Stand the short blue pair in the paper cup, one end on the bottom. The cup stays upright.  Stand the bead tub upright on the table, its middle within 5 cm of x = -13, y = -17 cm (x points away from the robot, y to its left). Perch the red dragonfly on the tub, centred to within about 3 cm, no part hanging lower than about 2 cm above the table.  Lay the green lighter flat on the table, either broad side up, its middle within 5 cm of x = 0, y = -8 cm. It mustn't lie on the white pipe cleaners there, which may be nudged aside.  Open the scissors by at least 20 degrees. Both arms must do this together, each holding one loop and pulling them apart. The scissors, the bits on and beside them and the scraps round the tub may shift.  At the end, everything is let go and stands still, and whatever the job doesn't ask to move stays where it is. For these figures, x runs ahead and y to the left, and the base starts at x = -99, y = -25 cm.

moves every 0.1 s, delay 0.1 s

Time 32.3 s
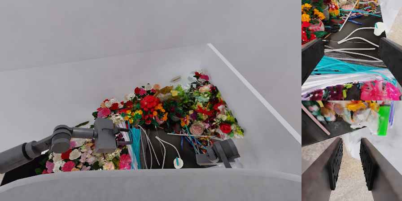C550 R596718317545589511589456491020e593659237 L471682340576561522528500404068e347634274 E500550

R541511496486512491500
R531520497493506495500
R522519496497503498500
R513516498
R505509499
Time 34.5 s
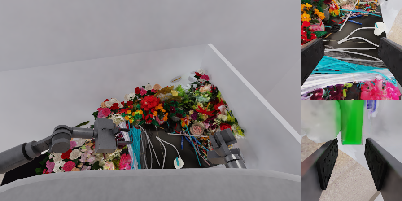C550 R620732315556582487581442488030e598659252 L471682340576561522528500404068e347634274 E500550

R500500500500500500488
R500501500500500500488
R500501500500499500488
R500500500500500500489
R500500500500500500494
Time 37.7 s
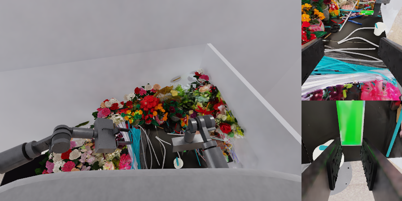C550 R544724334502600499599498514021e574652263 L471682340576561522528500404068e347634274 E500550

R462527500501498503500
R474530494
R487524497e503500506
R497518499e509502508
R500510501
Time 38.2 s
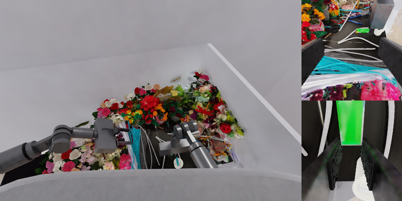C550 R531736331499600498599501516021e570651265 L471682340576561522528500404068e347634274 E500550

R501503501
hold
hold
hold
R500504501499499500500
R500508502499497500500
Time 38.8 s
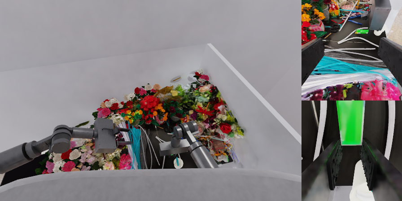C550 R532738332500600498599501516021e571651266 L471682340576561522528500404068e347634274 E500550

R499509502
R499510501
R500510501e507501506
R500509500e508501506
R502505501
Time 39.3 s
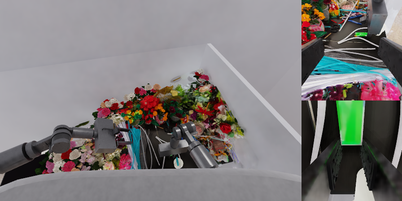C550 R531743332500600498598501518021e572650269 L471682340576561522528500404068e347634274 E500550

hold
hold
hold
hold
R500500500500500500514
R500500500500500500510
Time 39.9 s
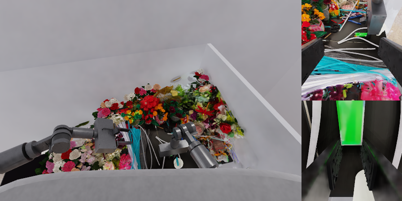C550 R531744332500600498598501519025e573650270 L471682340576561522528500404068e347634274 E500550

hold
hold
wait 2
R500494501
R499487502
R501474505
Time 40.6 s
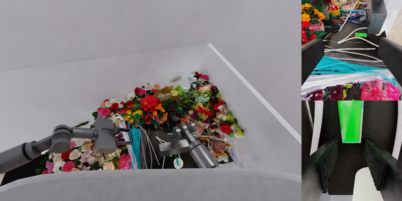C550 R531742333500600498598501519031e573650270 L471682340576561522528500404068e347634274 E500550

R503463508
R517467522507501500500
R532475534513502499500e529509498
R540483537515503498500e534510498
R544490538515503498500
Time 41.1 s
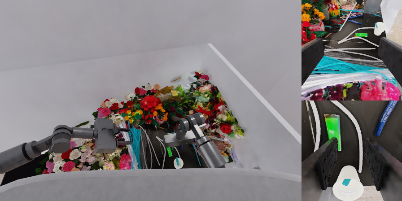C550 R540726344500599511599498516031e580652270 L471682340576561522528500404068e347634274 E500550

R542490539515502498500
R542490538515502498500
R542491539515503499500
R542494538514503498500
R529509531509502498500
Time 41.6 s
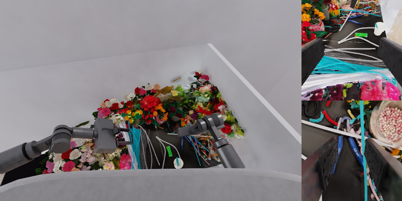C550 R562720366504592538599492510031e595655268 L471682340576561522528500404068e347634274 E500550

R517523525505501500500
R508520517
R503515510
R501508504
hold
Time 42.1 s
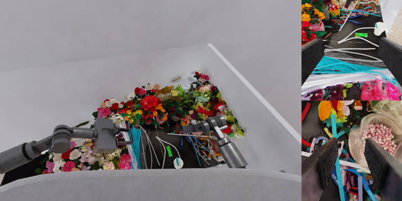C550 R569729376505589545599490508031e599655270 L471682340576561522528500404068e347634274 E500550

hold
hold
hold
R500504502500500499483
R500508505500500499483
R499509506500499500494
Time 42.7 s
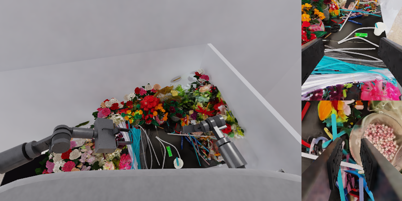C550 R569730377506589544599490508017e599655271 L471682340576561522528500404068e347634274 E500550

R499509506
R500510505
R501510505
R501509505
R500508505
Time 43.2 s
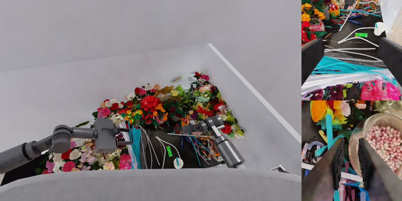C550 R570735379505589545599490508016e598654273 L471682340576561522528500404068e347634274 E500550

R500505503
hold
hold
hold
R500500500500500499494
R500500500500500499494
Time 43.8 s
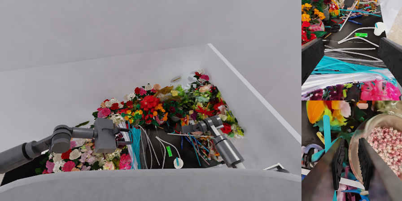C550 R569737380505589545599490508014e598653275 L471682340576561522528500404068e347634274 E500550

R499500500500500500493
R500501499499500500494
R500501500500501500495
R501500500500501500495
R500500500500500500495
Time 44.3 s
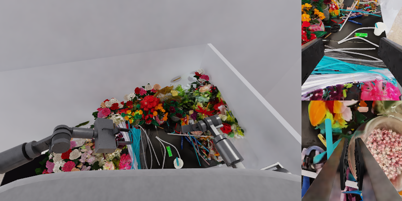C550 R569736381506589545599489508007e597653275 L471682340576561522528500404068e347634274 E500550

R500500500500500500504
hold
hold
hold
R498496499
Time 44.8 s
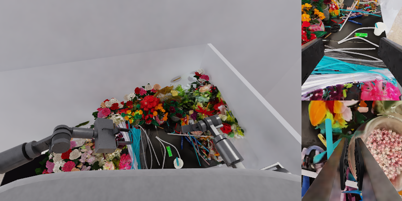C550 R569736381506589545599489508007e597653275 L471682340576561522528500404068e347634274 E500550

R495490499
R494486498
R494485498
R493485497
R493484497500500500504
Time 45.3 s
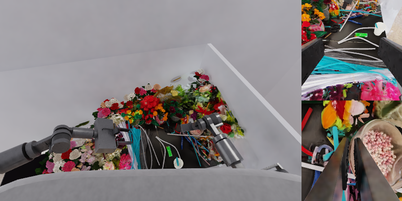C550 R567730380506589544599489508005e596653274 L471682340576561522528500404068e347634274 E500550

R493482496
R492480495
R491474493500504497504
R490469490499508494500
R485478475498510492500
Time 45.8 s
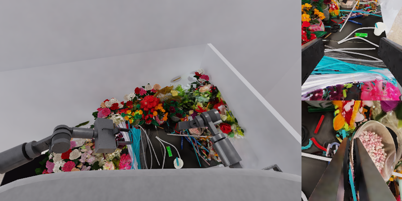C550 R563718376511590543599487503003e592653273 L471682340576561522528500404068e347634274 E500550

R480486464499512491500
R478501454499512491500
R479513447498512491500
R480519446498512491500
R481522446499511491500
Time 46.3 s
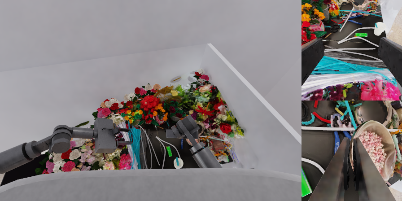C550 R554716354535586536593470480003e575652266 L471682340576561522528500404068e347634274 E500550

R490528459499507494500
R497533472499502497500e502504492
R501530486e508504500
R501524496
R501517499
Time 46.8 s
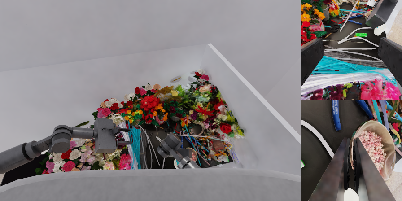C550 R550732337545584531589463473003e569652259 L471682340576561522528500404068e347634274 E500550

R500511500
R500509500
R500508500e505501507
R500505500e505501506
hold
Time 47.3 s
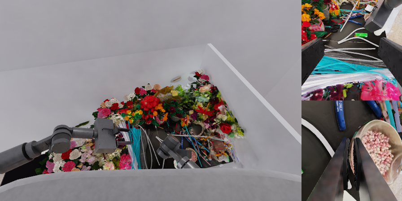C550 R550736338545583533589463473004e570652261 L471682340576561522528500404068e347634274 E500550

hold
hold
R500501500500500500519
R500501500500500500519
R500500499500500500506
R500500500
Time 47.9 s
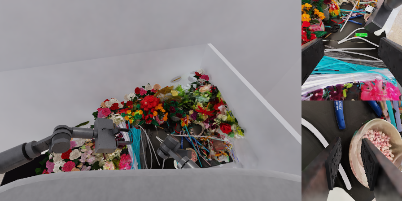C550 R550737338545583532589462473022e570652261 L471682340576561522528500404068e347634274 E500550

hold
hold
R498495498
R496489496
R496479497
R496472498
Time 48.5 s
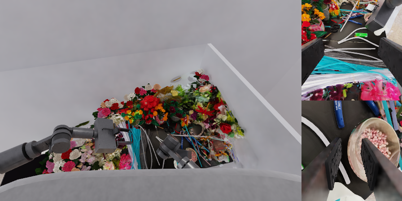C550 R549733337545583532589463472022e570652261 L471682340576561522528500404068e347634274 E500550

R503462506501502501500e509502508
R509455513501502501500e513501515
R518458526502503500500
R526464535504505500500
R528466539504504501500
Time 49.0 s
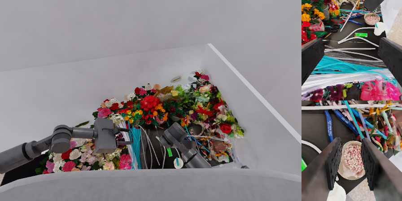C550 R554712344546583532588464468022e574652267 L471682340576561522528500404068e347634274 E500550

R528468539504504501500
R530472541504505500500
R530475543504505500500e516488535
R530478546504504500500e517486535
R531482547504504500500
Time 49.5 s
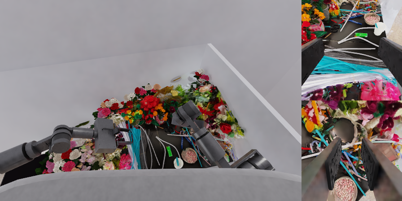C550 R569697366548581534585467459022e581647283 L471682340576561522528500404068e347634274 E500550

R532485548504504500500
R532487548503504500500
R531491547503504500500
R530494546504504501500
R526505537502503501500
